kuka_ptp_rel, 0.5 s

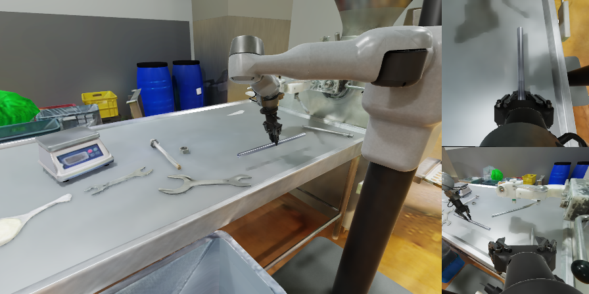R joints 41 -55 -66 124 55 -32 -52, 294 -437 270, 74 34 -58, 41 -91 -1, 89. L joints -28 -55 78 -94 -35 41 49, 444 51 72, -3 -27 -96, -100 9 1, 21. Camera -189 867 506, 72 -56 -41, -61 -79 -1

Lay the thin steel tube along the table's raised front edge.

L: PTP_REL {A1 -11.40, A2 -4.43, A3 15.08, A4 -10.58, A5 -23.57, A6 0.09, A7 -20.95}
L: GRIP(0.0)
